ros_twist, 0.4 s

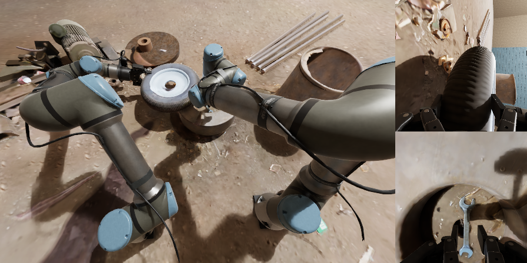R 568 -66 108, 0 0 -100, -38 93 0, 34. L 761 269 131, 8 -93 -35, 3 -35 94, 75. Camera 63 28 772, 44 -2 -90, -7 -100 -1

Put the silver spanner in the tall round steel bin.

right_twist: {linear: {x: 0.000, y: 0.000, z: -0.030}, angular: {x: 0.00, y: 0.00, z: 0.00}}
right_gripper: {position: 0.034}
left_twist: {linear: {x: 0.000, y: 0.000, z: 0.000}, angular: {x: 0.00, y: 0.00, z: 0.00}}
left_gripper: {position: 0.063}
